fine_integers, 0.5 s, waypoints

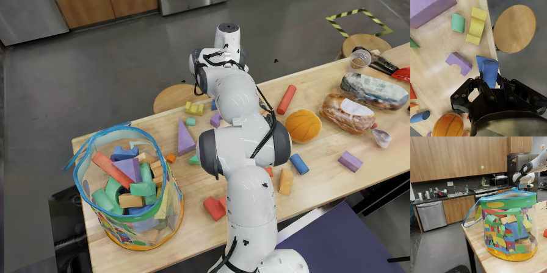R 641 -347 63, 0 0 -100, 87 -50 0, 38. Camera 3 147 1031, 44 -28 -85, -54 -84 0
64140,-34724,6299,-27149,-15738,5,3845

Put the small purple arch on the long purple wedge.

62458,-33942,10825,-25540,-17691,-72,5728
